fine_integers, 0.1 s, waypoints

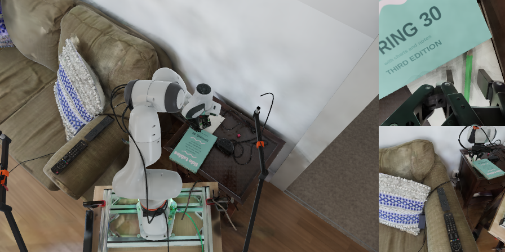R 465 -232 19, -1 -1 -100, 89 46 -1, 37. Camera -345 -155 1596, 45 0 -89, -2 -100 -1
46477,-23197,1852,-16336,-26740,189,3747

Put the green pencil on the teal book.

46618,-23215,1614,-16147,-26841,18,3770
